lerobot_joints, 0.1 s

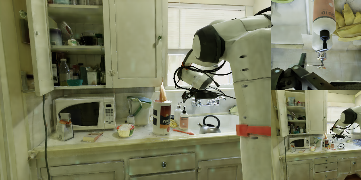R joints 12 10 -52 -114 47 157 -51, 570 -443 235, 61 -27 -75, 40 92 -1, 88. Camera -81 411 431, 85 -52 -10, -52 -85 -1
{"j1.pos": 11.9, "j2.pos": 10.0, "j3.pos": -51.9, "j4.pos": -114.4, "j5.pos": 47.0, "j6.pos": 156.8, "j7.pos": -51.4, "grip.pos": 100}

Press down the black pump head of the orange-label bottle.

{"j1.pos": 12.7, "j2.pos": 9.2, "j3.pos": -53.1, "j4.pos": -113.6, "j5.pos": 45.1, "j6.pos": 156.6, "j7.pos": -48.9, "grip.pos": 100}
